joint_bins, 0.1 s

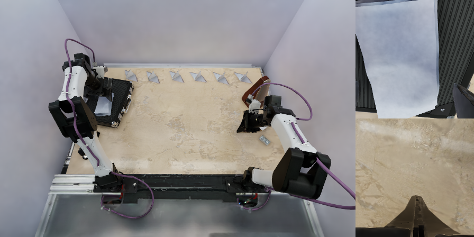R joints -13 76 50 -47 -28 -10, 245 -285 93, 34 39 -85, 10 -92 -38, 0. L joints 16 118 109 -66 5 18, 411 417 122, 25 -2 -97, -5 -100 1, 86. Camera -106 21 856, 48 0 -88, 0 -100 0

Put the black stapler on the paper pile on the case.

128 128 128 128 128 128 0 138 108 102 134 135 142 254
